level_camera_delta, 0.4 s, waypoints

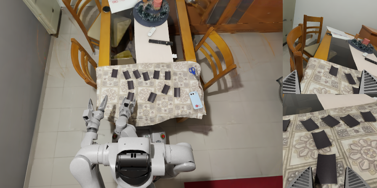R -101 1288 380, 12 67 74, 98 4 -19, 64. L -306 1100 333, -1 34 94, 94 -32 12, 119. Camera 1333, -1 95 31, 100 1 0

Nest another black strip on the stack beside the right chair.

R494502500500499500501
